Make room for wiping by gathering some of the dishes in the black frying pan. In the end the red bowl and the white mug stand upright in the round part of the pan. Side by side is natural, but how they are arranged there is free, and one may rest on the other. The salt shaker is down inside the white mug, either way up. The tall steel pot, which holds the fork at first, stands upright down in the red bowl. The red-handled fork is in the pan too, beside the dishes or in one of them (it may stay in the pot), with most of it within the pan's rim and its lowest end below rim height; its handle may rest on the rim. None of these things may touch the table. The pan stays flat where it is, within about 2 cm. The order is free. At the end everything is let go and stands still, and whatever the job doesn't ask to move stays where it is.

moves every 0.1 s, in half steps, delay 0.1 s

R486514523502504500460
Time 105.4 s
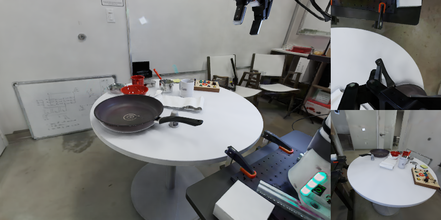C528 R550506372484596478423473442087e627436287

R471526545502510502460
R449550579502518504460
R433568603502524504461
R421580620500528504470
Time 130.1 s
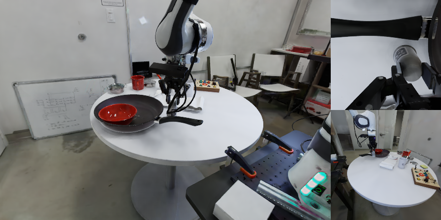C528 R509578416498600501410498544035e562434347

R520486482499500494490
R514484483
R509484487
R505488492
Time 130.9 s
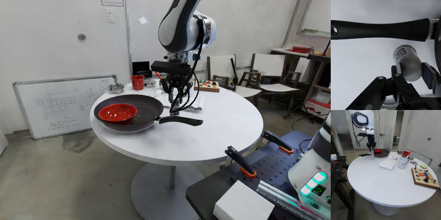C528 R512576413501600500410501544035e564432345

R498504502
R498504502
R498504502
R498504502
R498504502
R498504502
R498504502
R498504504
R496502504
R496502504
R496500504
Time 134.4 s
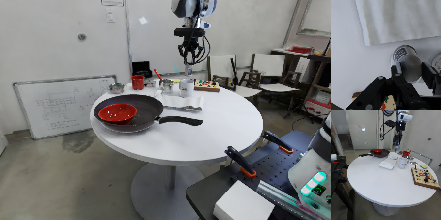C528 R533551485501600502408501538035e564450373

R505568603496492502490
R495590566496492502490
R486566533496494502490
R482532516498494502490
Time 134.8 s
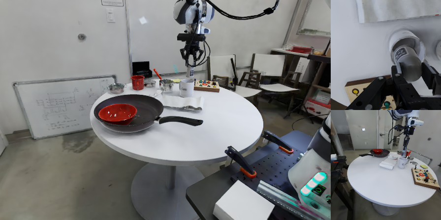C528 R537560499502600500407502537035e564463385

R483500512500496504490
R487484511499496506490
R489482507499498506490
R494486503
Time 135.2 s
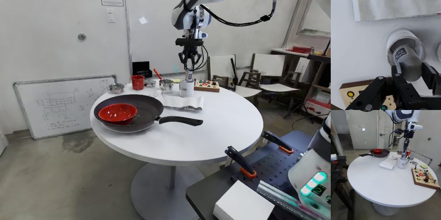C528 R535563501502600500407502536035e563468387

R498492502
hold
hold
hold
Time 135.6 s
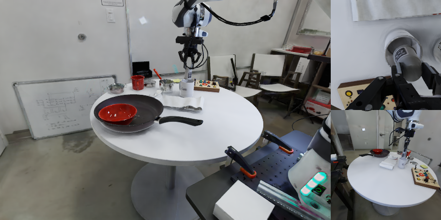C528 R535562501500600500406501535035e563468388

hold
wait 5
R497526506
R497552512
R497576512
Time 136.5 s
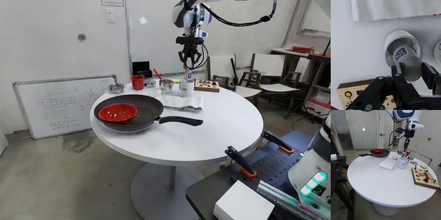C528 R535563501500600499406501535035e563469388

R499590514
R500578516
R500562516
R499540514
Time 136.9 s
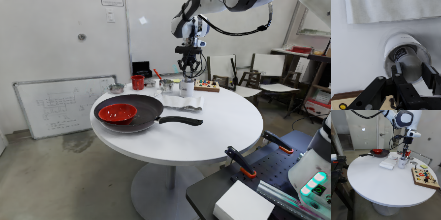C528 R535575501501600497406502535035e562475390

R499526514
R497520512
R497520512
R499514512
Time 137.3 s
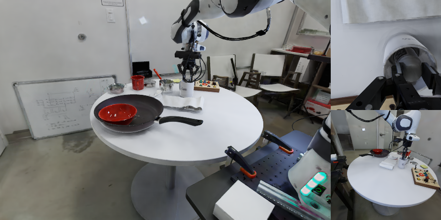C528 R535581501501600498406502535035e562478391

R499510512
R499504512504500502514
R499502510504500502506
R499500510504500502506
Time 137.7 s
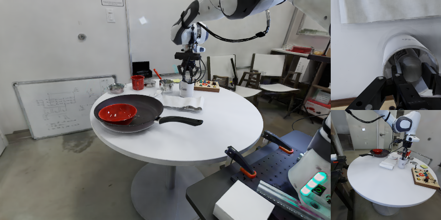C528 R535582502501600498406502535040e562479392

R499502510
R499502508
R500502504
hold
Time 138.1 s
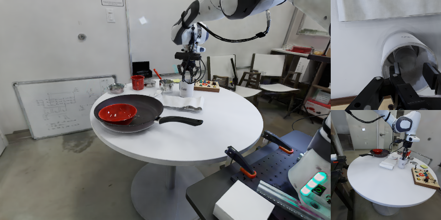C528 R535582503500600499406501535040e562479392

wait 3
R500478500
R500454500
R515436492500500498487
R530422481500500498487
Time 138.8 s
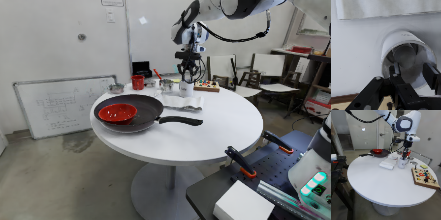C528 R534580504500600500406500535039e563478392

R556442466498500498489
R576468452496500496500
R568504451494500495500
R551528455494500495500
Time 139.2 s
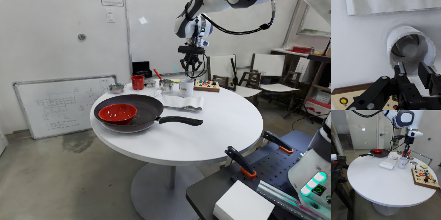C528 R539573503499600501406498535027e564472390

R532540463
R519542472
R510534479
R506530485
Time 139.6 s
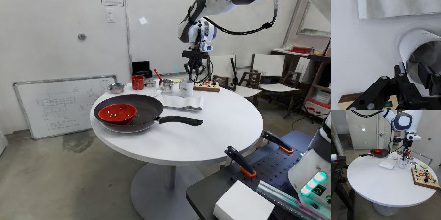C528 R543579500500600500406500535026e565471390

R505518487500500498473
R505510488500500498473
R505502488500500498476
R505498488498500500486
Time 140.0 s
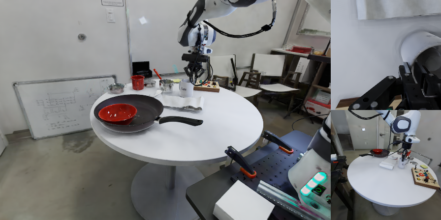C528 R543583500500600500406500535011e564472390

R505498488498500500492
R505498488498500500492
R505498488498500500492
R505498488
R505498488
R505498490
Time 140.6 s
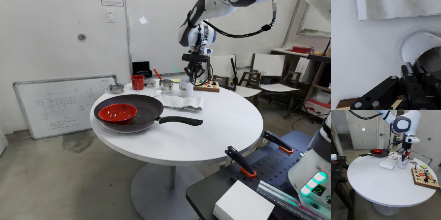C528 R544583499500600500406500534007e564472390

R503496492
R500474496
R500452498
R498418500
